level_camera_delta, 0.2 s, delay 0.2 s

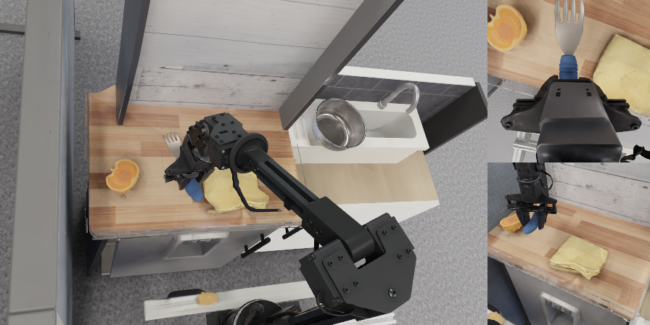R 124 634 268, 2 100 -7, 90 1 44, 24. Camera 720, 29 86 42, 95 -32 0

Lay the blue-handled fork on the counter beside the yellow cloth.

R480560494504485501476
